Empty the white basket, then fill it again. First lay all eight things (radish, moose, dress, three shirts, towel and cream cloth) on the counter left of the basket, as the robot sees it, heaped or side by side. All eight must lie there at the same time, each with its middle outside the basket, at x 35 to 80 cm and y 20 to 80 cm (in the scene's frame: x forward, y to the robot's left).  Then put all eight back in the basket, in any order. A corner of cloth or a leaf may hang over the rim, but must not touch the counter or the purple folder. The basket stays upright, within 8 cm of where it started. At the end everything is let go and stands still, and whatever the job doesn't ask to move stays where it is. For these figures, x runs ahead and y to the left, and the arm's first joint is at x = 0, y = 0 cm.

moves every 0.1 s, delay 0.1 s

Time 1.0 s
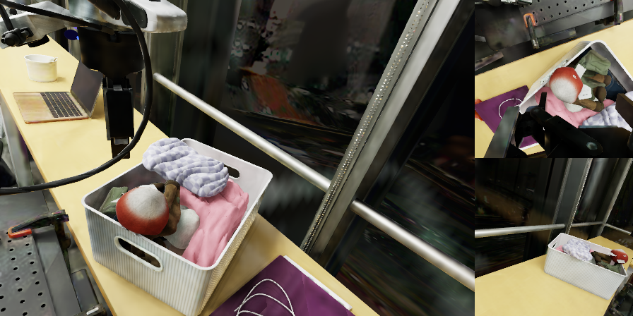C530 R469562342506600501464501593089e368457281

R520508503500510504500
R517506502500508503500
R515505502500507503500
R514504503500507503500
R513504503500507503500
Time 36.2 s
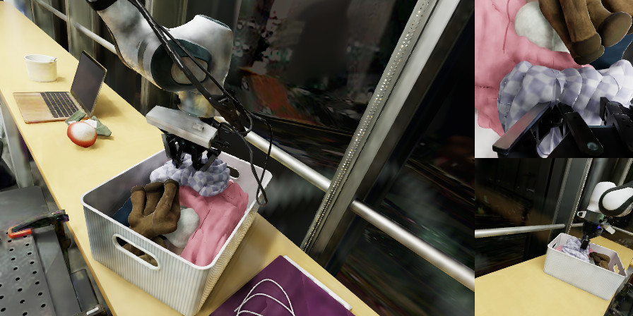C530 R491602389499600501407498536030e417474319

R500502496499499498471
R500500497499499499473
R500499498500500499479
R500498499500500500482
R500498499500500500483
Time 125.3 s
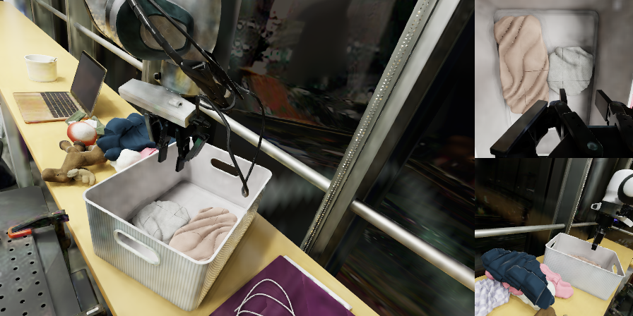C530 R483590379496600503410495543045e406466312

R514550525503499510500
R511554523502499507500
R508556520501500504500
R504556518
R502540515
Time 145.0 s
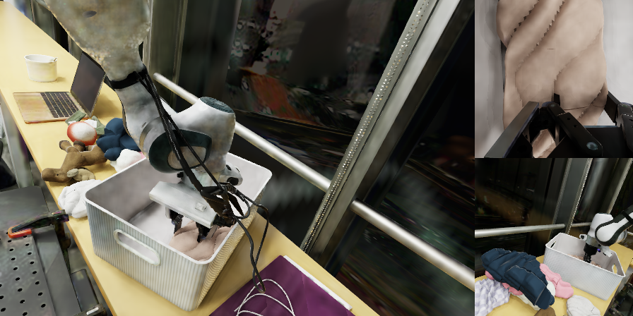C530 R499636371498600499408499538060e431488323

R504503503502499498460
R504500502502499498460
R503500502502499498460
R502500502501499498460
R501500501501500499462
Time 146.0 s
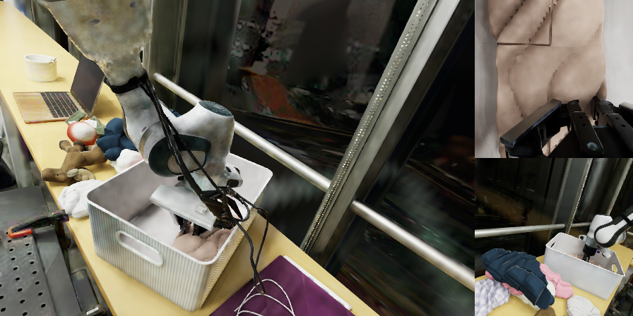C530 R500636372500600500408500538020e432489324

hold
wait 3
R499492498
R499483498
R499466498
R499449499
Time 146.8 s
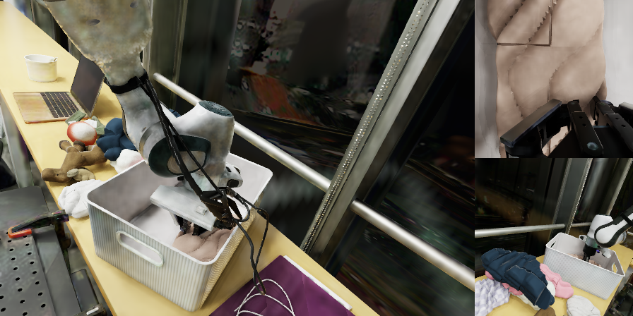C530 R501635372501600501407500538020e430487323

R498430499
R496416498
R494410497
R491409496
R488411496
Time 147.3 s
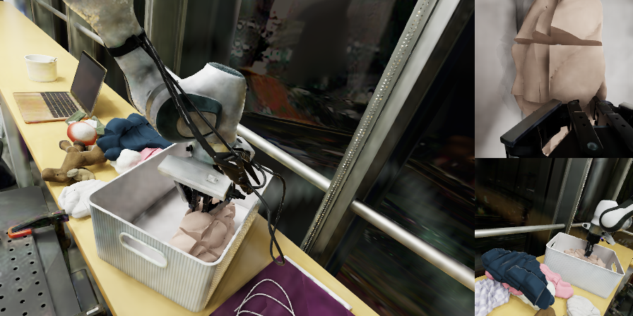C530 R504612372502600501407501538020e423478317

R487414496
R487416496
R488416497
R490417499
R492417501
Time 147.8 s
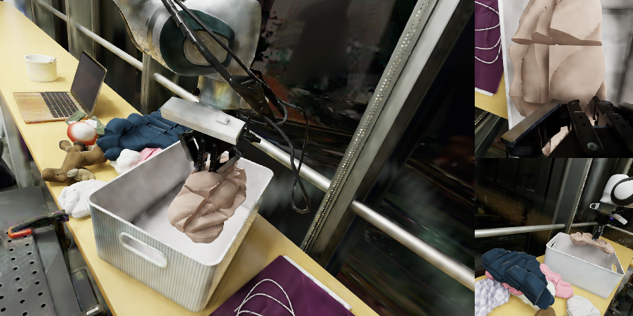C530 R502584371502600500407502538020e412468310

R493427502
R493438502
R493458502
R493475503
R493485503
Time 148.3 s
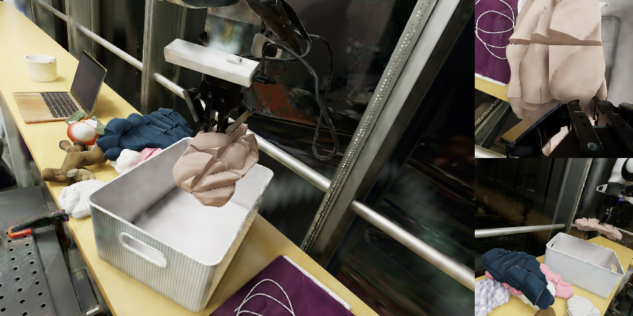C530 R502565371502600501407502538020e406464306

R493490503
R493490504
R493490504
R495490504
R497491504
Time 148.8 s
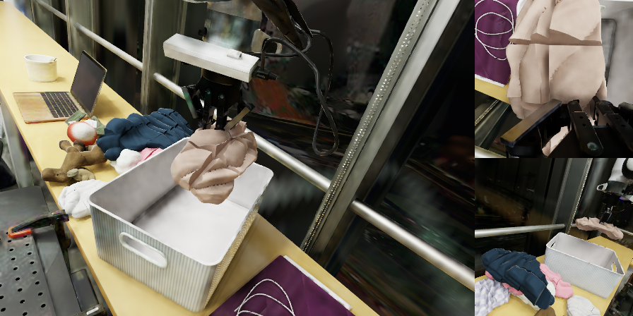C530 R501564371501600500407501537020e406464305

R498494502
R498497501
R497499501
R497500501
R498501501
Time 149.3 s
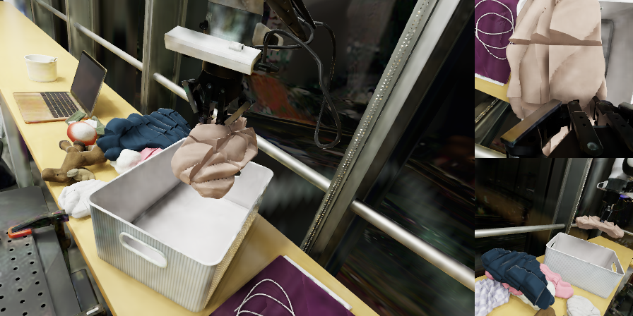C530 R501562371500600500407501537020e406464305

hold
hold
hold
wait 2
R493501510
R487501520
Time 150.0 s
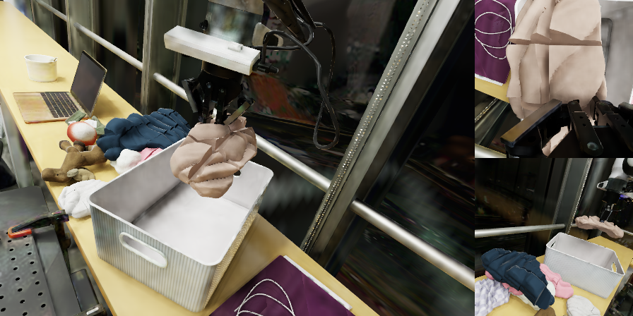C530 R501562372500600500408500538020e405464306

R480501532
R475501540
R475501544
R484501532
R487501531
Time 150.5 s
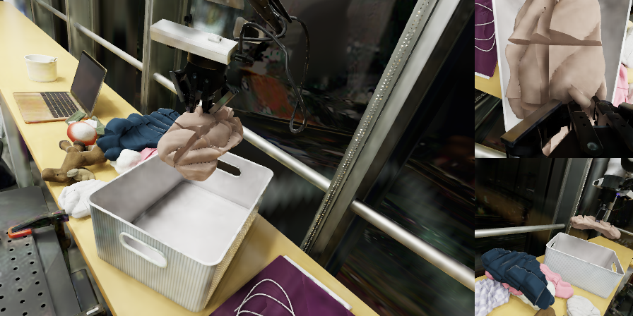C530 R491562385500600501407499538020e404464308

R489501533
R487502539
R491502533
R490503536
R490503537
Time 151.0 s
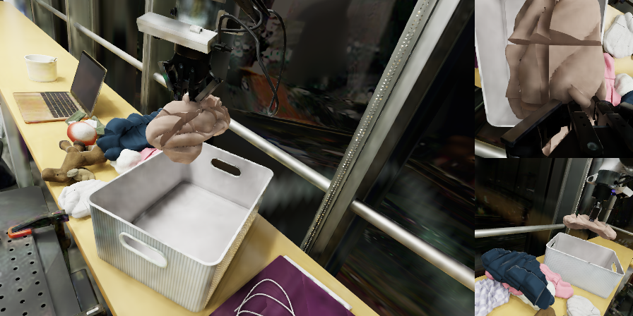C530 R483562396500600502408499538019e403464311

R487503542498501499490
R492503533
R491504535
R491504536
R489503540
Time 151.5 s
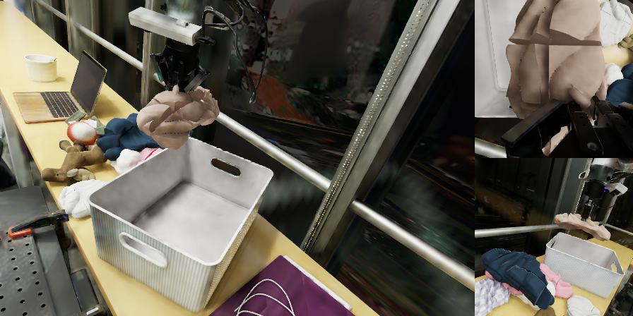C530 R476562408499600502408498539019e404466315

R494503533
R493504535
R492504537
R489504542
R493504534
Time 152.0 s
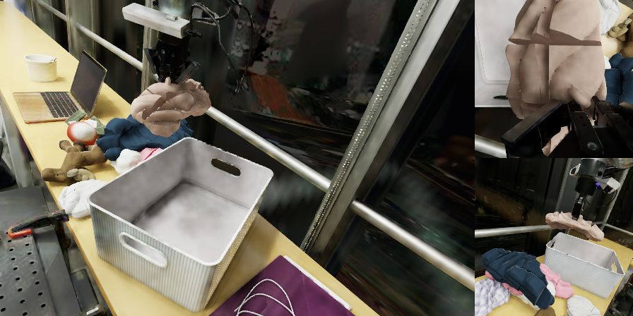C530 R469561421499600502408498540019e405469321

R492504536
R491505537498500498490
R489504542
R493505535
R492507537498500498490
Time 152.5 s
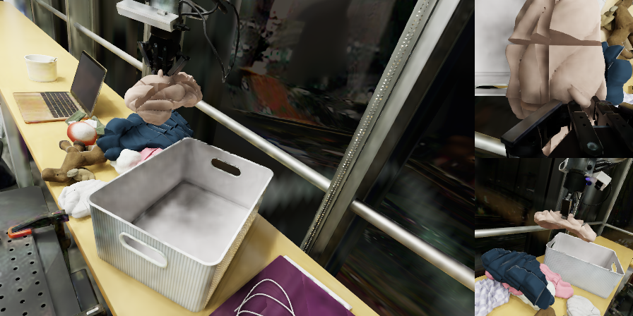C530 R461561433498600502408497540019e406473328

R491508539498501498490
R488509543498501498490
R493509535498500498490
R493515536498500497490
R493521537498500497490
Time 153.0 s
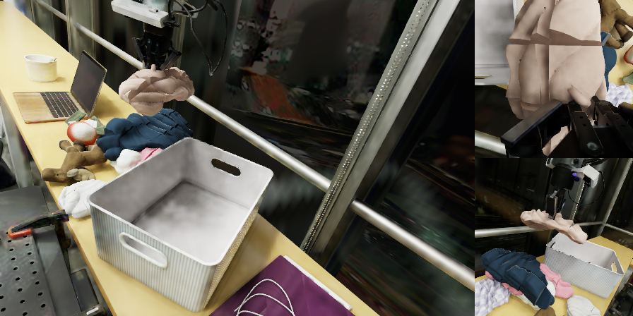C530 R454563445498600502409497541019e407479335

R490526540498500497490
R494523533498500498490
R496530529498500498490
R498536526498500498490
R498542526498500497490
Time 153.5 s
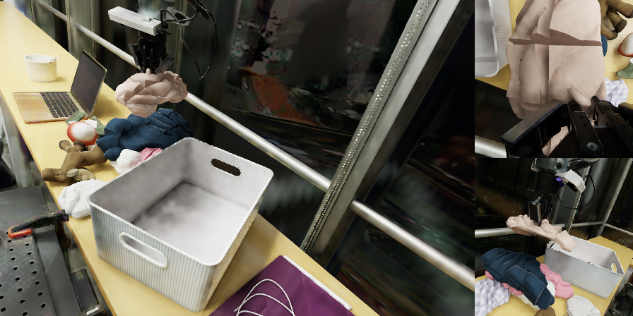C530 R449570454497600501409497541019e407486343

R500535522499500497490
R502539520499499496490
R504543517500499496490
R505549516500499496490
R506540513501499496490
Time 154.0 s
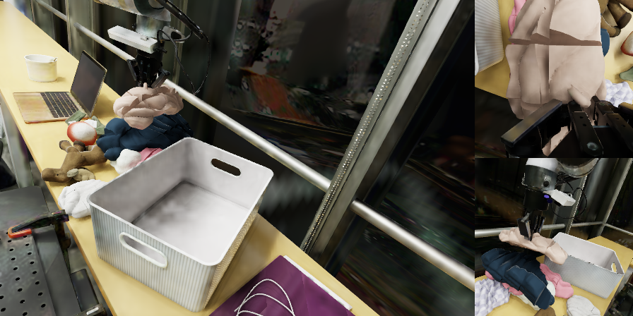C530 R447584458497600500409497541019e408493348

R506543511500499496490
R507545509500499496490
R506541507500500496490
R506538506500499496490
R506533505500499496490
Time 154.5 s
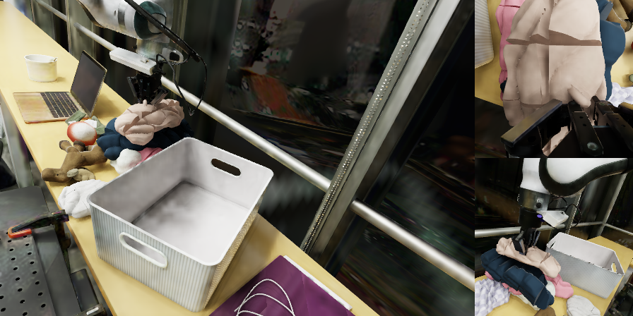C530 R447597460496600500409497542019e410499351

R506529504500499496490
R506528504500499496490
R507522503500499495526
R506517503500499495526
R506513502500499495526
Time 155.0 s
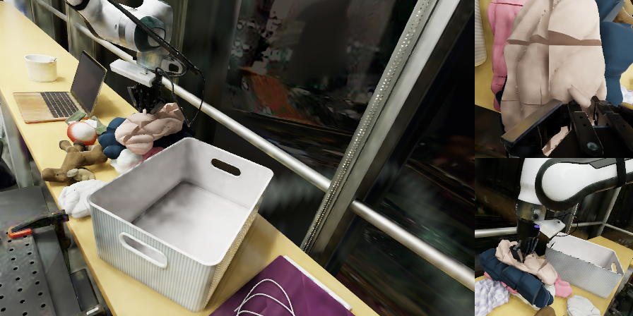C530 R447603461496600500409496542028e410502352

R506511502500499496517
R505511502500499496509
R505511501500498496500
R503511501499499496500
R502509501
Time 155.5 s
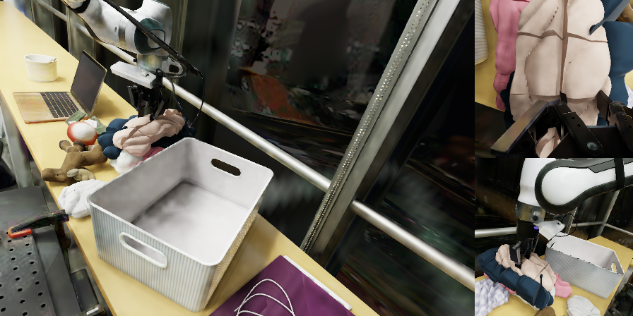C530 R448605461499600501409499541046e410502352

R501505501
R502502501
R502499500
R502498500
R502487500
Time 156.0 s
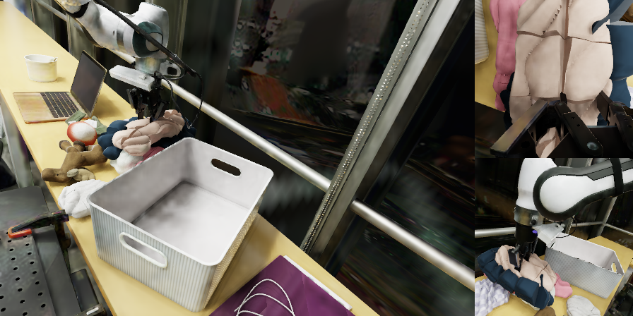C530 R448606461501600500409501541046e409503353

R501476501
R501457500
R499441497
R497438496
R495442495
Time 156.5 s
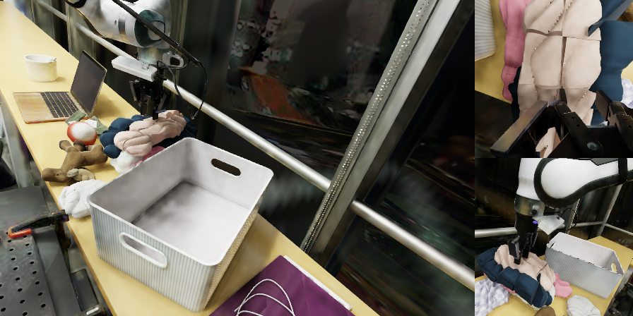C530 R450594463502600501409502542046e409500352

R493461494499499503500
R492480494499499503500
R491493495499499504500
R491498495498499504500
R491498495498499504500
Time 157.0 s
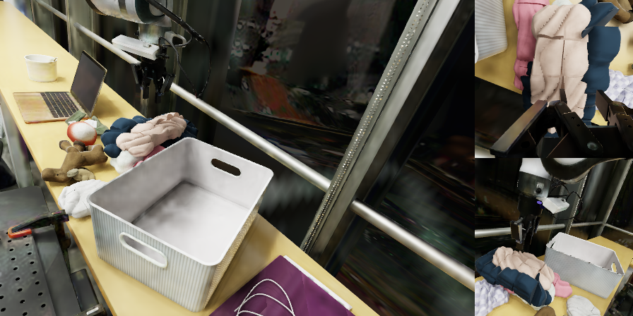C530 R450585462503600501409503542046e408497350

R491498496499499504500
R492497498500499503500
R494497498500499503500
R496497498
R499497498
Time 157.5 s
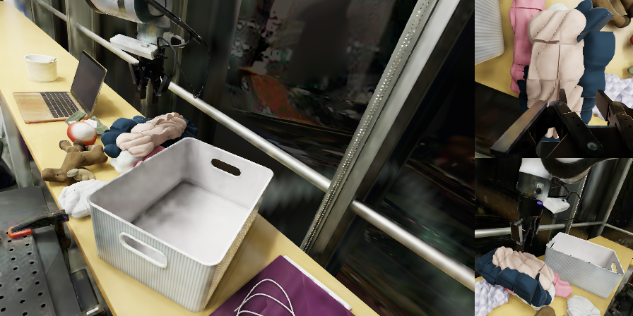C530 R448585462501600500409501541046e408497350

R500497499
R501498499
hold
hold
hold
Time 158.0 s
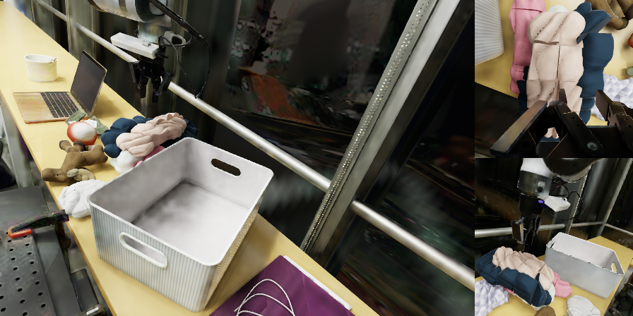C530 R448584461500600500409500541046e408495349

hold
R497502489500502500500
R495504478500503500500
R492506465500506499500
R491506455501508499500
R490506451501509499500
R489505446501510499500
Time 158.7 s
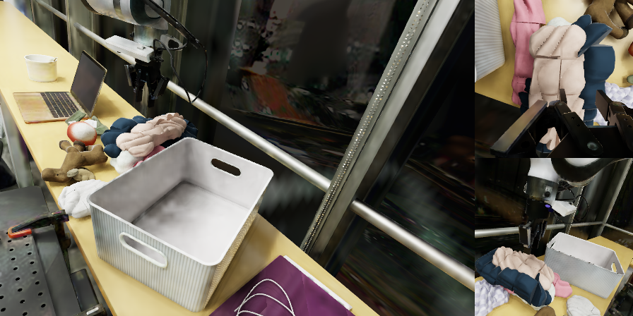C530 R446587451499600499411499545046e407487343

R488505444501511498500
R488506445501511498500
R488506444501511498500
R488506444502511498500
R490505445502511498500
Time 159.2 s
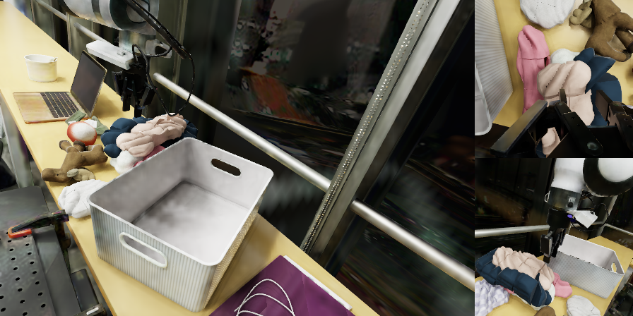C530 R442590435498600498415499553046e403476333

R491505445502511498500
R491504446502511498500
R491504448502511498500
R491503450502511498500
R492502455503510497500
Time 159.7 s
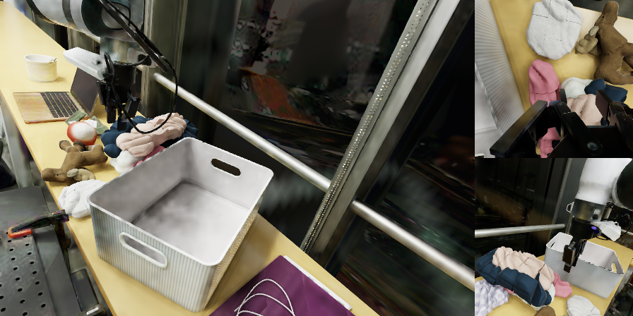C530 R437593416498600498421500561046e398468323

R494501461503509497500
R495500468503508498500
R497499475503507498500
R499499481503506498500
R500499485503506498500
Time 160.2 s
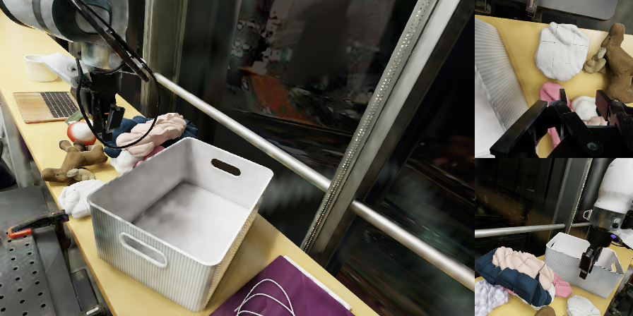C530 R435594404499600498425500566046e394463315

R501499488503505498500
R501499490503505498500
R502498491502505498500
R502498492502505498500
R502498493503505498500
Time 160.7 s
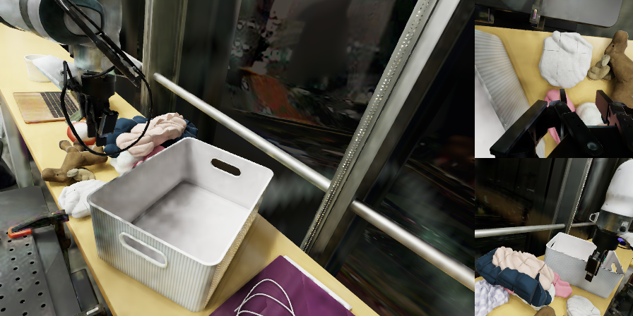C530 R433595400499600498427501568046e392462313

R503498496503504498500
R503497498503503498500
R504497500503503499500
R504497501503503499500
R504497502503503498500
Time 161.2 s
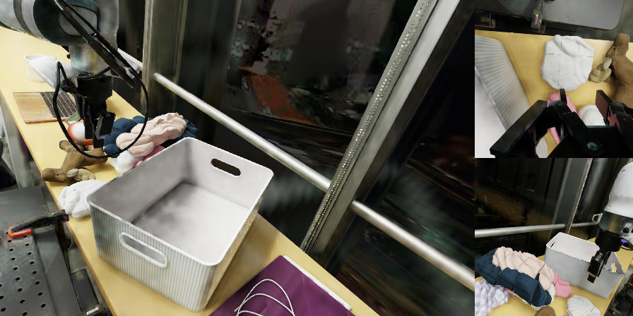C530 R433595398499600498428500569046e392461311

R504497502502502498500
R503497501502502499500
R502498500
hold
hold
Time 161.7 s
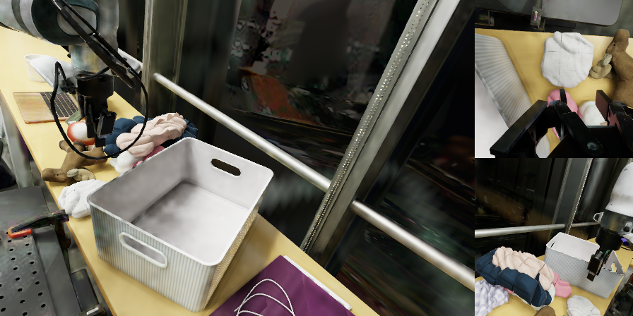C530 R434594399500600500429500571046e391461311

hold
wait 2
R499513501
R499526500500501500500
R498540500
R499550500499502500500
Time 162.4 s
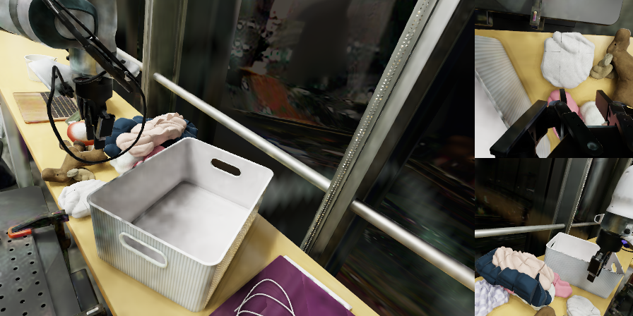C530 R434598398500600501430499571046e393462312

R499556501
R501544503
R502544503
R504544504
R504549504
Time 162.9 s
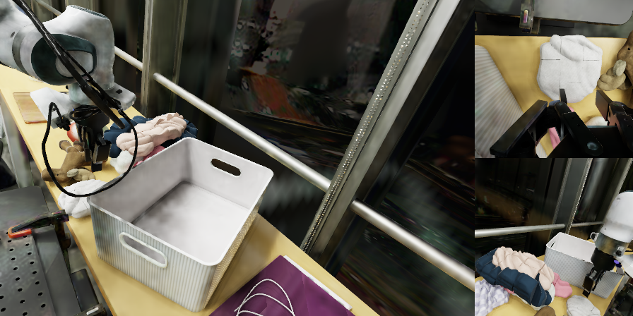C530 R432613397499600501432498573046e398467321

R504540504
R503541505
R504541506
R505538507
R505535508
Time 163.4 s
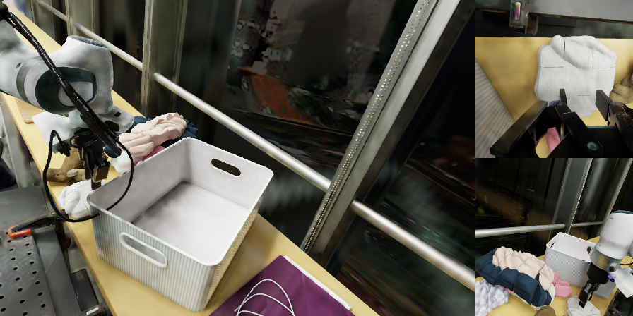C530 R432626396499600501432499573046e403472328

R505532508
R505530508
R504522507
R504516507
R504511506499499499460
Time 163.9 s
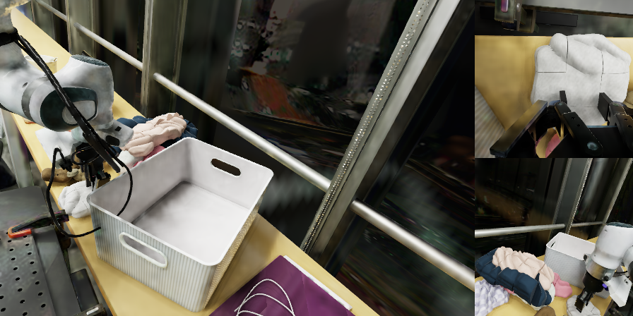C530 R432634396499600501432499573046e405477333

R504508506499499499460
R504507506499499499460
R504507505499498499467
R503507504499499499477
R502506503499499499481
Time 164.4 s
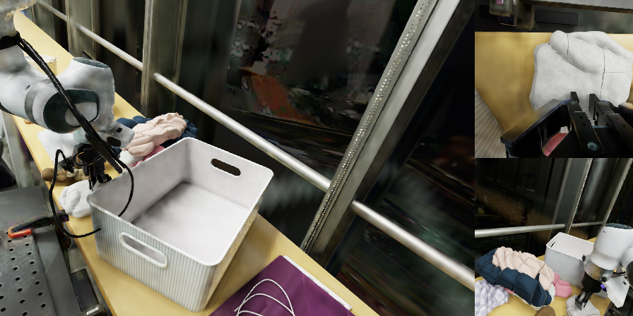C530 R433635398500600501432499573017e406478334

R501504501499500500483
R499504499499500500489
R498502498499500501490
R498501498499500500490
R498501498
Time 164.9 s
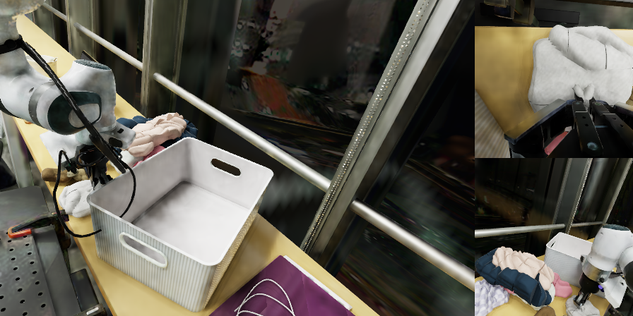C530 R434636398501600501432500573011e406479335

R498501498
R499501498
R499500498
R499492498
R499483498
R499466498
R499450499
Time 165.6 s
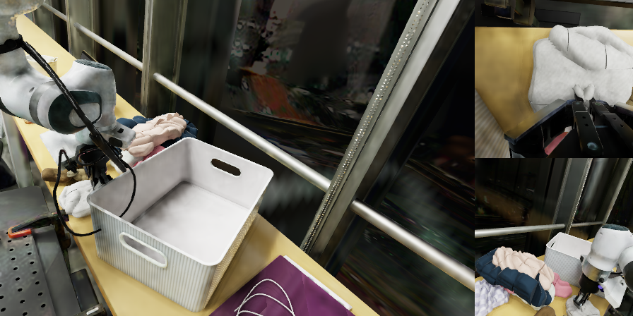C530 R434635398501600499432501573011e405477334

R499430500
R498417500
R497410497
R496408494
R496410491503500502490
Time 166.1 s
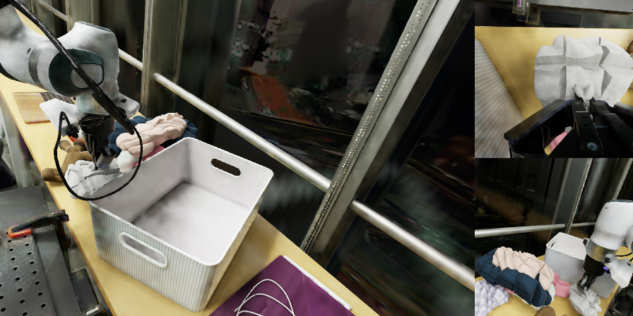C530 R435612400502600498432503573010e398468323

R495413490503499502490
R495416490503498502490
R495418492503498502490
R495429495503498502490
R495439497503498502490
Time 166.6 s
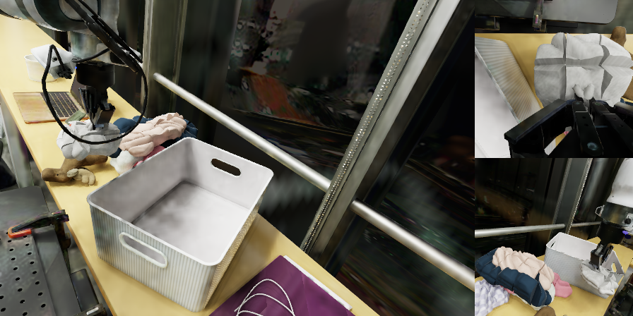C530 R435584399502600498433503574010e389460308

R495460498503498502490
R496477499502498502490
R496488499502498502490
R497492500502498502490
R497492501503498502490
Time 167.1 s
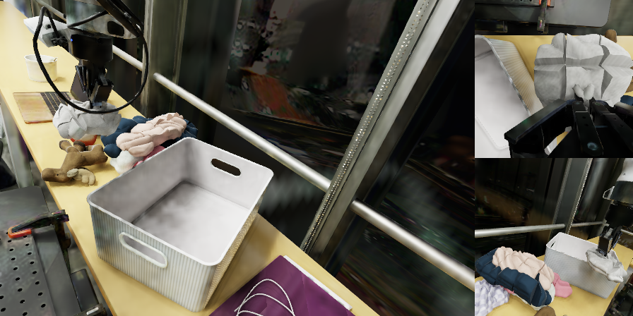C530 R434575398502600498433503574010e385458302

R497492501503498502490
R498492501502498502490
R499493500
R499495499
R499497499
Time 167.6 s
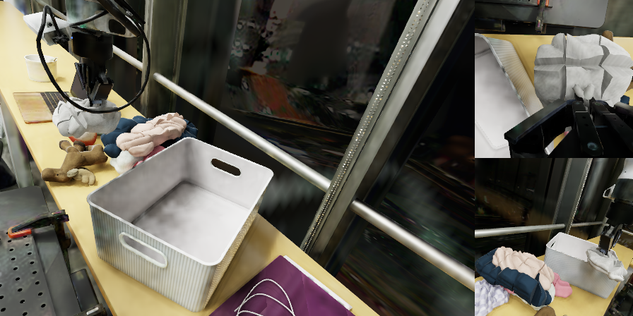C530 R434574398500600500431500573010e385458301

hold
hold
R499502499
R500502499
hold
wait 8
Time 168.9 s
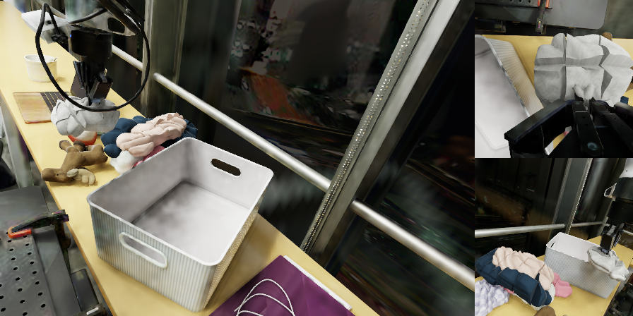C530 R433573398500600500431500572010e385458301

R511500495501498500491
R522501488501495500491
R534501481501493500491
R541500477501491500491
R543499476501490499491
R531499483501492499491
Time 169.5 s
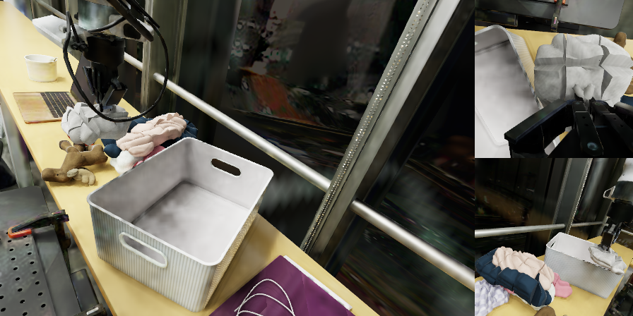C530 R445574391499600500426500567010e386458300

R530499484501492499491
R531499484501491499491
R537499481501489499491
R532499485501492499491
R535502484500491499491
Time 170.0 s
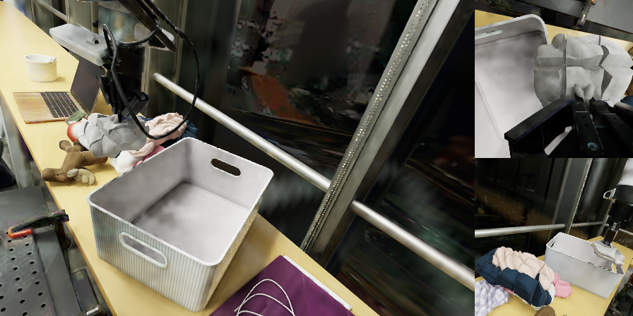C530 R456574383499600500419499559010e388458299

R537504485500490499491
R542507484500488499491
R536506489500490498491
R536514490500490498491
R536521491500490498491
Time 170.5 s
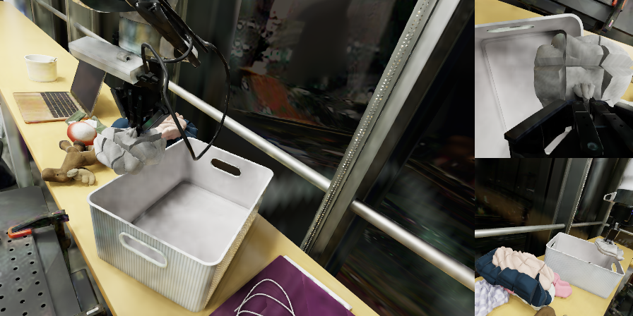C530 R467576375499600500413499549010e391458299

R539527489500489498491
R533522493500491498491
R529528495500494498491
R524534499500497498491
R523540499
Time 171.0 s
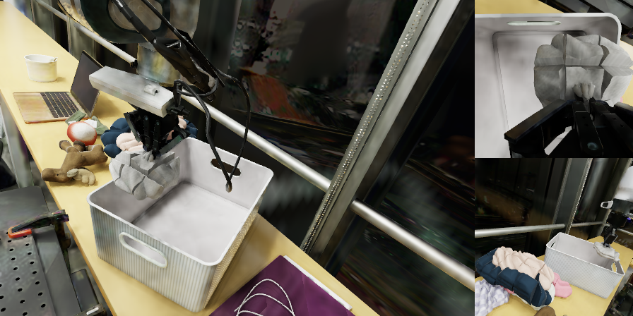C530 R476585370499600500409499541010e397461303

R519534500
R515537501
R512540503
R509545504
R507537504
